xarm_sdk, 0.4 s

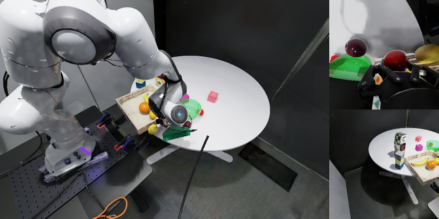R 442 -147 37, 28 48 -83, -87 49 0, 78. Camera 55 -542 758, 46 48 -75, 73 -69 0
arm.set_servo_cartesian([441.7, -147.1, 36.8, -179.8, 33.9, -119.5])
arm.set_gripper_position(747)

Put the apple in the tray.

arm.set_servo_cartesian([422.2, -164.9, 56.0, -182.9, 32.7, -121.4])
arm.set_gripper_position(360)
